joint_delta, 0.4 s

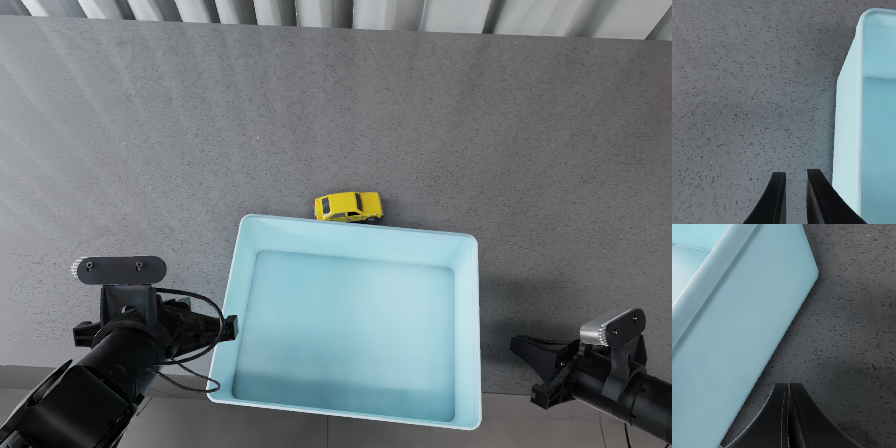R joints -24 68 -23 67 57 -81, 234 -213 62, 51 63 -59, 43 -78 -46, 0. L joints -37 63 -51 22 55 -47, 253 206 144, 58 -1 -81, 6 -100 5, 11. Camera 112 22 686, 42 1 -91, 2 -100 0

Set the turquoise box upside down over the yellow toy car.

L778383551139542939499
